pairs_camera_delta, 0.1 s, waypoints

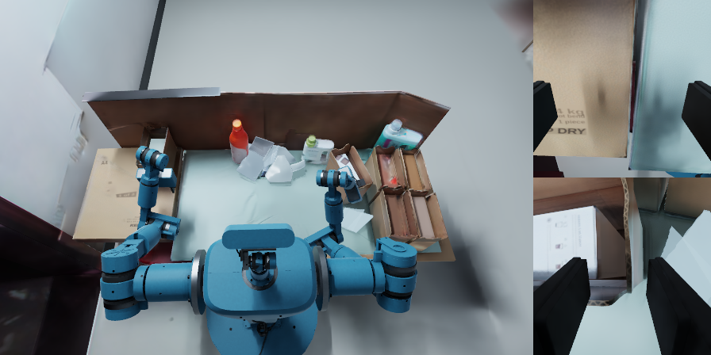R 377 45 1336, 37 13 92, 28 93 -24, 31. L -460 56 1378, -3 48 88, 100 -1 4, 72. Camera 1396, 1 -48 -88

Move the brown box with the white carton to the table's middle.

R: position x=-12 y=+18 z=+31 rotation rx=-5.3 ry=+1.4 rz=-0.7 grip=-1 | L: position x=+1 y=+2 z=+1
